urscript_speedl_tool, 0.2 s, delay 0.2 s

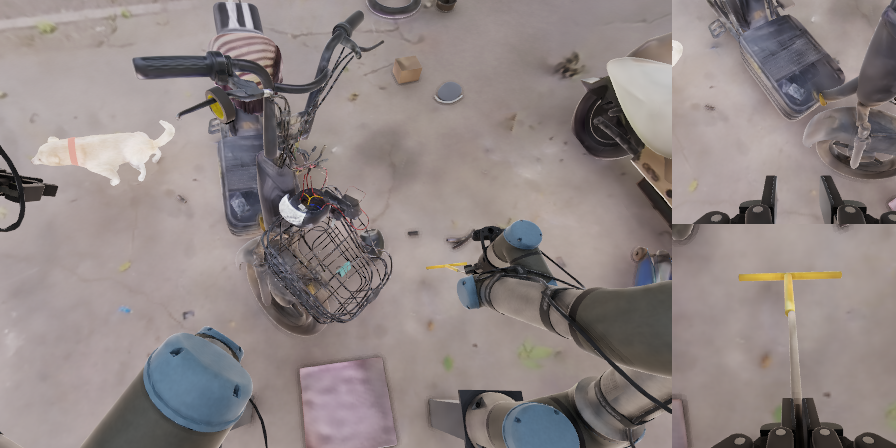R 448 1047 323, 0 100 -1, 99 0 11, 8. L -532 524 328, 18 89 42, 92 0 -39, 32. Camera 1467, 0 90 43, 100 0 0

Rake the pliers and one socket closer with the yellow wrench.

speedl(in_tool([-0.152, -0.120, -0.150, 0.00, -0.04, -0.15]), a=5) # right
rq_move(255) # right
speedl(in_tool([0.000, 0.000, 0.000, 0.00, 0.00, 0.00]), a=5) # left
rq_move(163) # left
